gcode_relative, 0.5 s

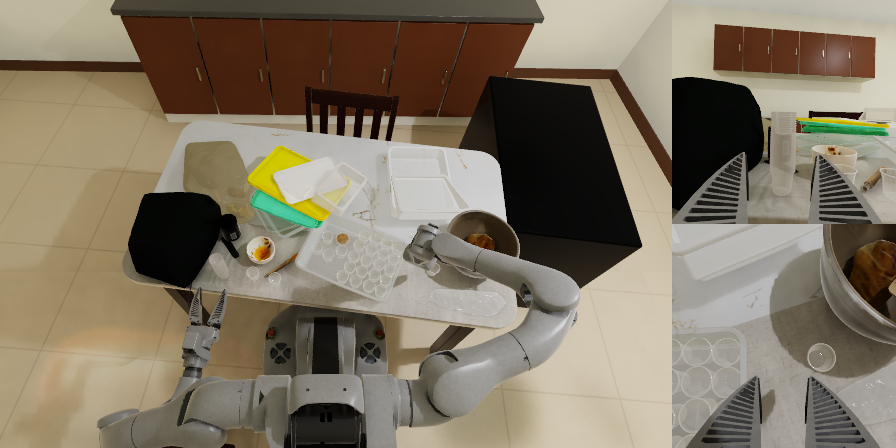R 497 -318 99, 28 -17 -95, -46 -89 2, 53. L 391 383 79, 99 -10 9, -10 -100 0, 75. Camera -97 4 1322, 52 -3 -85, -1 -100 3

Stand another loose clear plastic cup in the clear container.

T1 G91 G1 X-10.9 Y-52.7 Z-21.2 A-0.1 B-0.3 C-9.4 S54.0
T2 G91 G1 X0.0 Y0.0 Z0.0 A0.0 B0.0 C0.0 S75.9
